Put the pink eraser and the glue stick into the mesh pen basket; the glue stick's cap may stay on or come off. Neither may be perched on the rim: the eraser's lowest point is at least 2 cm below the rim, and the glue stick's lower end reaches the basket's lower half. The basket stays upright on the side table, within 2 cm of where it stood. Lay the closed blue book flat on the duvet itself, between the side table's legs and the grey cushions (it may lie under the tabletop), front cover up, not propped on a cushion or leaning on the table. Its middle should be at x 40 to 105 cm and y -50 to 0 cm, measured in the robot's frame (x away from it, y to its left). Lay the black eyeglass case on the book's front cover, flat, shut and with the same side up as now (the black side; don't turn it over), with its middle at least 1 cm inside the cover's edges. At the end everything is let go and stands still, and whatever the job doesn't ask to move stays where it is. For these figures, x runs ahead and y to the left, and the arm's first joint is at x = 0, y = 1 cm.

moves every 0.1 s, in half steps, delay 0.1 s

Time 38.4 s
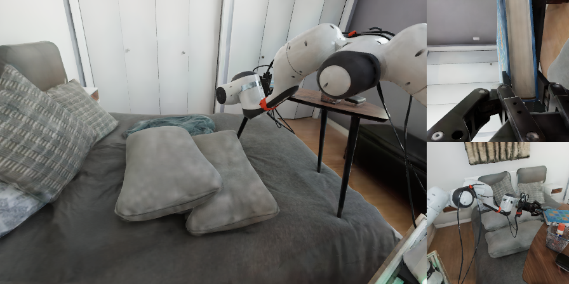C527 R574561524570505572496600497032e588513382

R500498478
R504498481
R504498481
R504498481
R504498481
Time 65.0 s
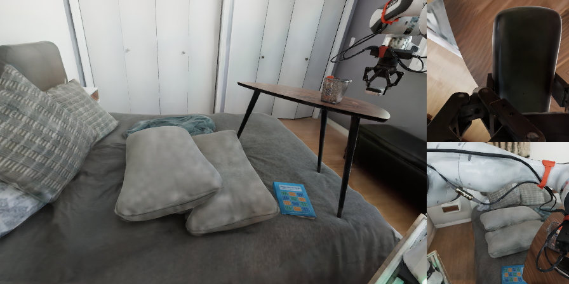C527 R687552492495600496429499570063e647478382

R431482370508480497490
R400484359508478497490
R376484350510476497490
R352486344510476499490
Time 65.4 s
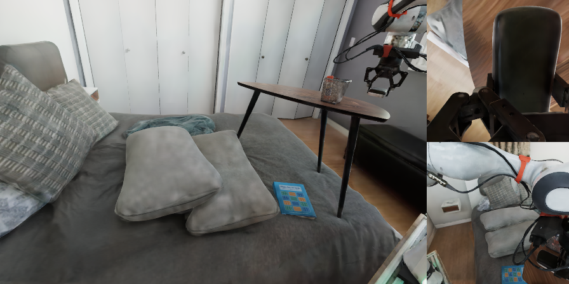C527 R678551477496600494422501563063e644466367

R334488344512476499490
R324492347512476499490
R324498351514476499490
R330524364514474499490
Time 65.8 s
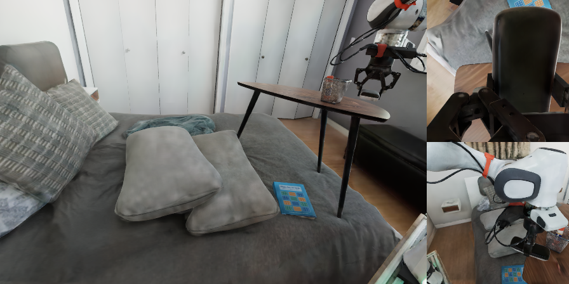C527 R654550457497600493414501552063e644457345

R335548378516472498490
R354592408514472499490
R371624433514470499490
R398656468514472497490
